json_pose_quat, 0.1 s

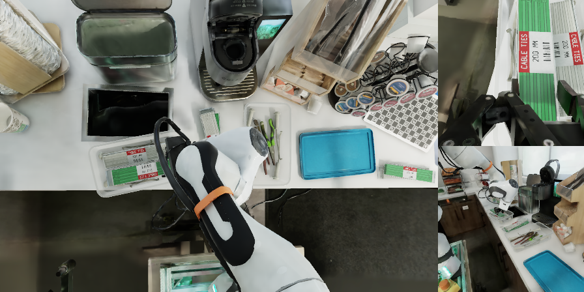R 433 238 84, -17 61 -77, 98 18 -7, 48. Camera 447 205 891, 6 -16 -98, -2 -99 16
{"arm": {"position": [0.433, 0.238, 0.084], "rotation": [0.279, -0.610, -0.717, -0.191], "gripper": 0.048}}

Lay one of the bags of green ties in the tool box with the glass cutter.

{"arm": {"position": [0.436, 0.245, 0.067], "rotation": [0.282, -0.598, -0.724, -0.196], "gripper": 0.008}}
